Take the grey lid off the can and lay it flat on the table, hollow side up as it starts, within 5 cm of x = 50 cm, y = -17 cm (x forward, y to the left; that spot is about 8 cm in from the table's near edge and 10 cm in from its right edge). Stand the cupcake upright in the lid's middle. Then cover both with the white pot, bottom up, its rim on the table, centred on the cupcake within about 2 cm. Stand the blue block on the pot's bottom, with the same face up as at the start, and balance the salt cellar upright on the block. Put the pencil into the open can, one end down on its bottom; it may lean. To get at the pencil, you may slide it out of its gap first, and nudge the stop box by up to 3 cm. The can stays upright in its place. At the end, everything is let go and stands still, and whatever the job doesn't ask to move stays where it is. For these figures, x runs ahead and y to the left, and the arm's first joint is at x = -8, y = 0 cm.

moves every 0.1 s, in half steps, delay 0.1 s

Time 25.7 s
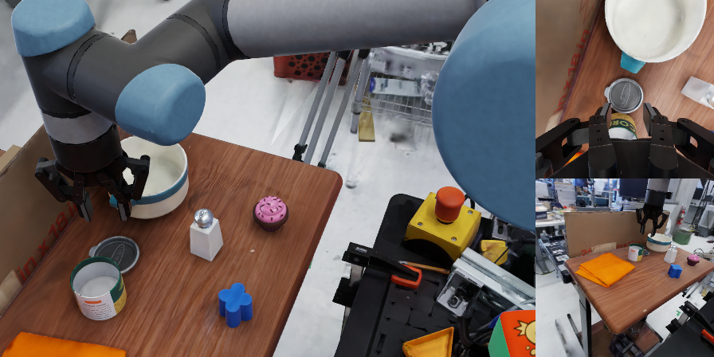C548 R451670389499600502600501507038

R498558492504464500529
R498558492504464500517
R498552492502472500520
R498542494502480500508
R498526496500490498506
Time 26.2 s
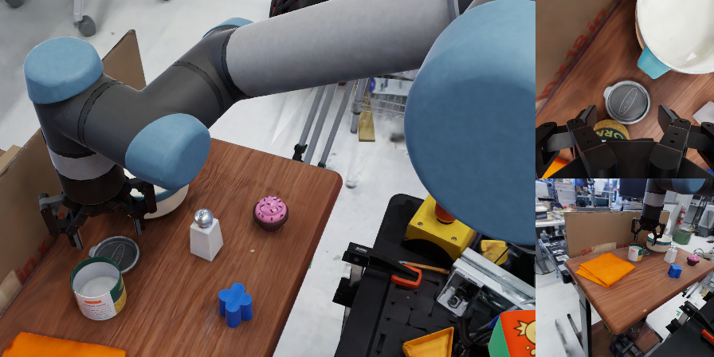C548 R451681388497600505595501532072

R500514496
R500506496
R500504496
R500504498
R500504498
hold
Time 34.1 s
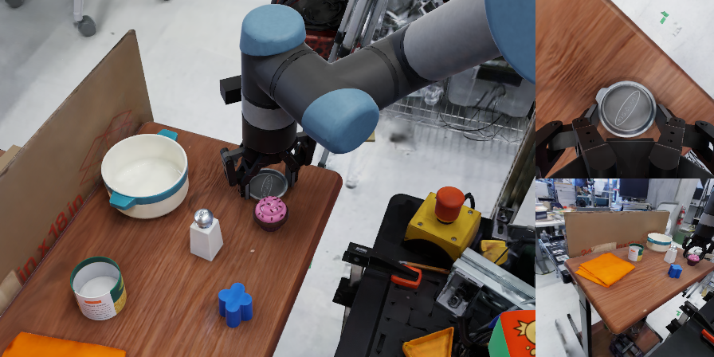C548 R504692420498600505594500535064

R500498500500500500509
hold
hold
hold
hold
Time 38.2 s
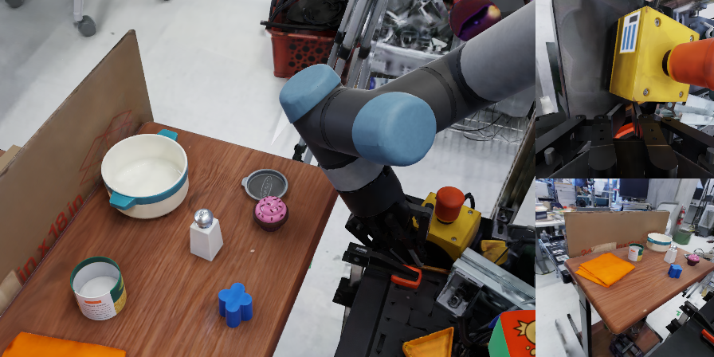C548 R554692387552582477575443467012

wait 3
R494502504
R488502508
R476502516
R468500521
R463500529
R463500531
R471500530
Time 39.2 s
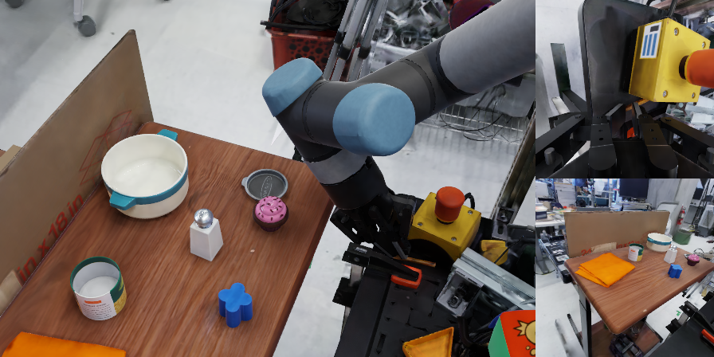C548 R549692392552582477575443467012

R476498526
R484496520
R486494516
R490484510494494502500
R490474508488486506500
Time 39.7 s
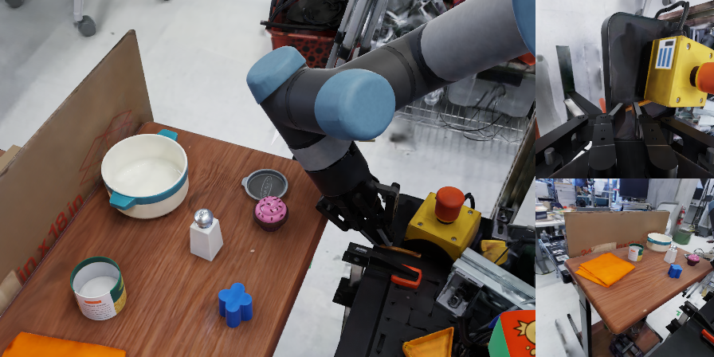C548 R545691396552582477576443468012

R492470506470464515500
R494474504456446523500
R498478500443432529500
R500478498441432529500
R504480496441432529505
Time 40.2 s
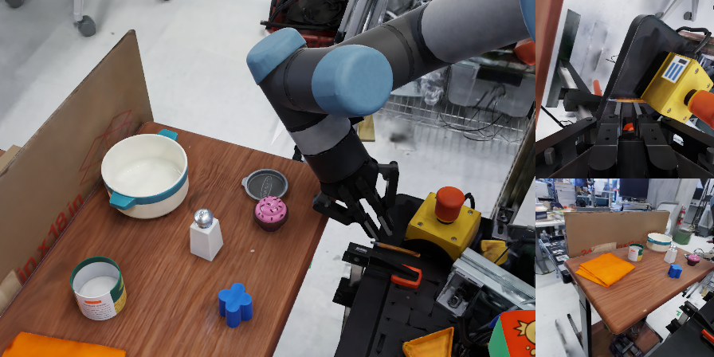C548 R544687396550581469586454521012

R504480496443432529505
R504488496443434529506
R502492498444434527500
R500500500456450521500
R500502502468462515500
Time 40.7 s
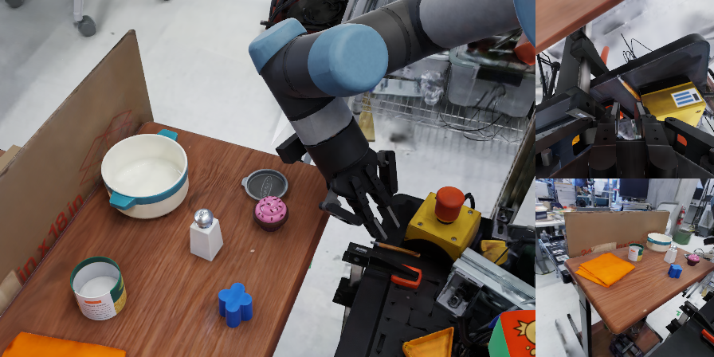C548 R545685395552576461570489571018

R500502502486484508500
R500500504494492504500
hold
hold
hold
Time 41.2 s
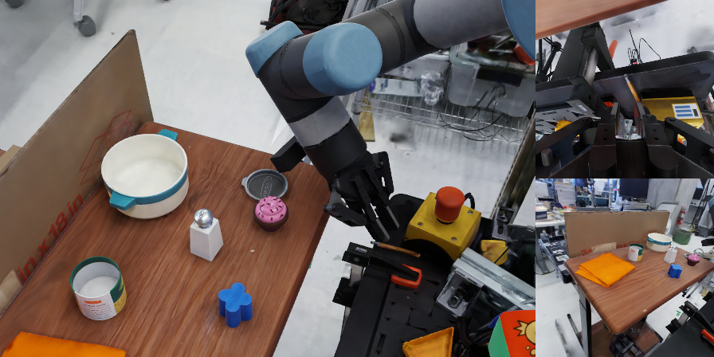C548 R545685394553574459561500579018

hold
R496512504
R492528508
R492536506
R496532504
R498524500
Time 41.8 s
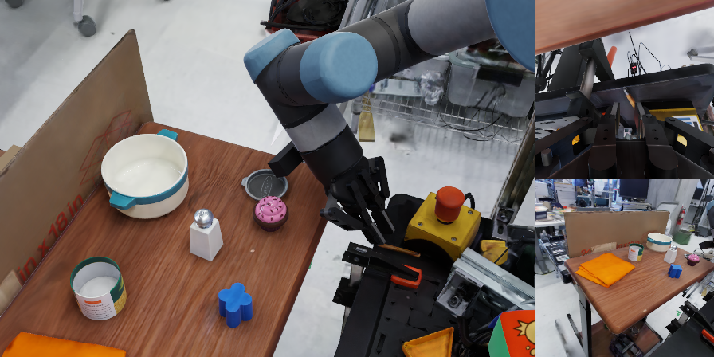C548 R544689396553575459561500579018

R500520500
R500512498
R500506498
R500502496
R500502496
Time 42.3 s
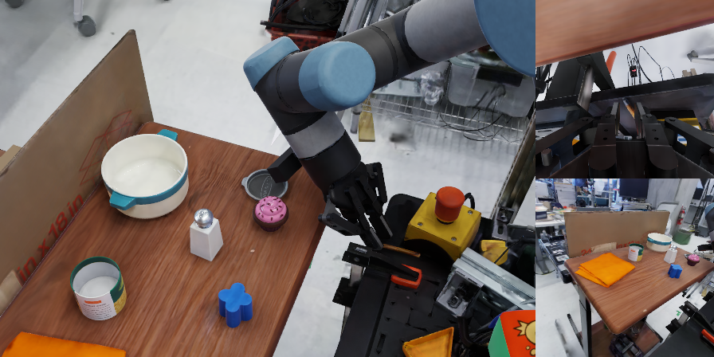C548 R544692396553575459561500579018

R500502498500500500482
R500502498500500500482
R500502498500500500483
hold
R500502498500500500495
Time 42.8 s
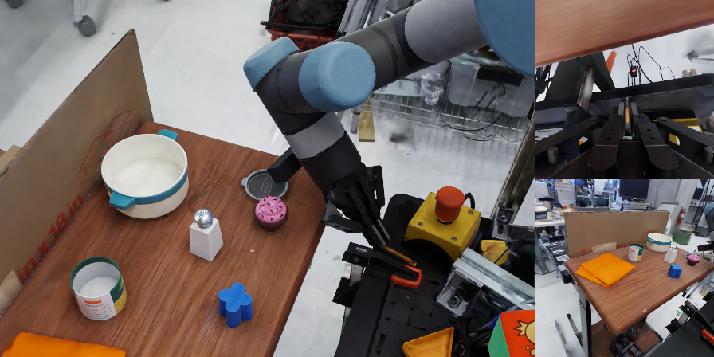C548 R544692396552575459561500579005

R500502498500500500495
R500486498
R500468498
R478432492504498508495
R458406487510496516495
R414404477517492532495
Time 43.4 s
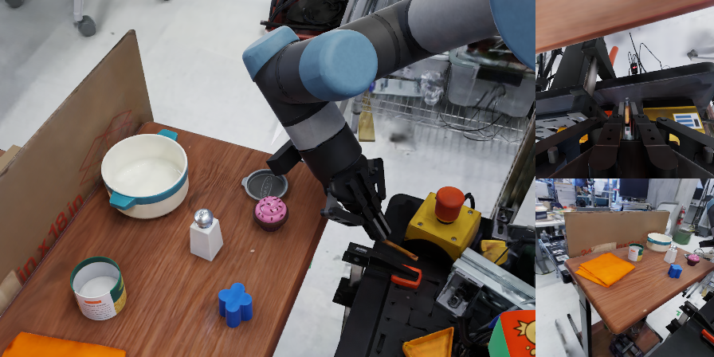C548 R541683395550578461560501580005

R387418466523490544495
R359442458529488555495
R355452455531486557495
R353462455531486557495
R353462455531486557495
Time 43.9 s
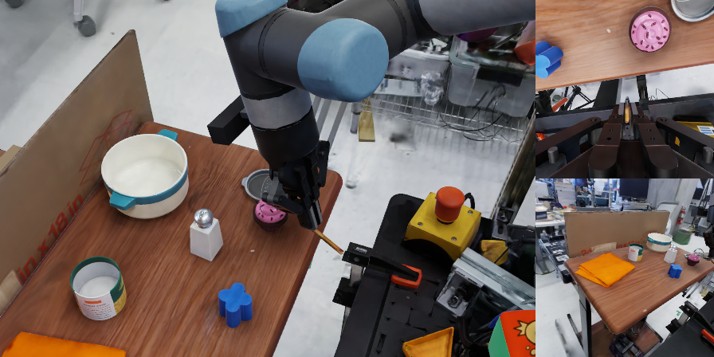C548 R515671387522596481552505585005

R353462453531486557495
R353460453531486559495
R355460453531486557495
R355460453531486557495
R367464458529486553495
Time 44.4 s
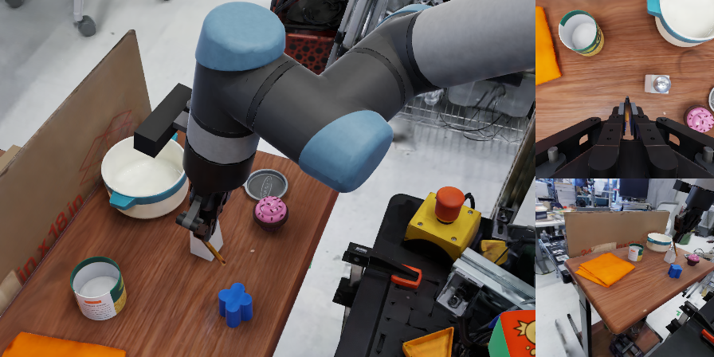C548 R481663377478597505540504591005

R377470460525488548495
R414484473517492536495
R444496479514494524495
R480502492506496510495
R492502496
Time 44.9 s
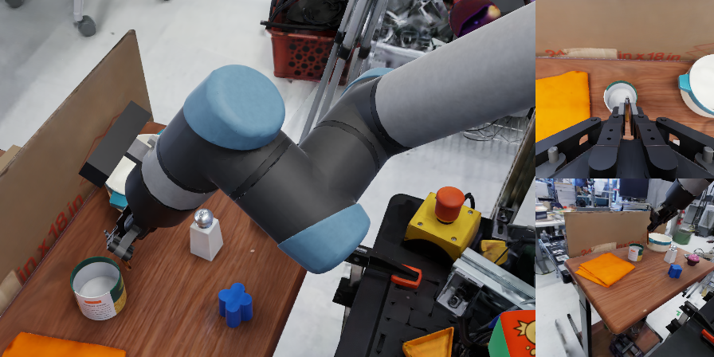C548 R459658370448584518532500595005

hold
hold
hold
R486502502
R474504504
R456526507
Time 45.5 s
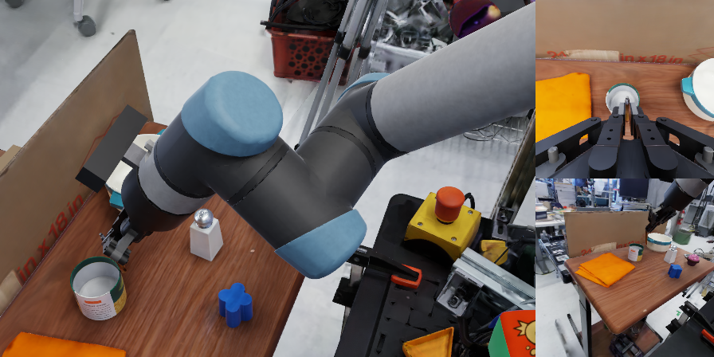C548 R458658370448584517532500595005

R450546507
R462564505
R482566502
R498554502
R500542500
